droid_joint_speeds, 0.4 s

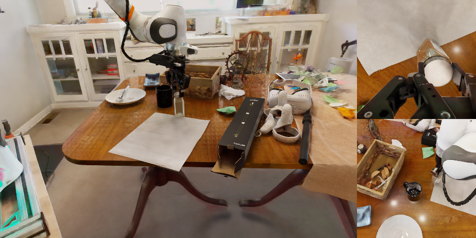R joints 13 39 -7 -95 7 135 -4, 676 75 114, -2 -1 -100, -10 99 0, 42. Camera 135 -682 470, 51 72 -46, 80 -60 -4

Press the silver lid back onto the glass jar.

[0.00, 0.02, 0.00, 0.00, 0.00, 0.02, 0.00, 0.98]
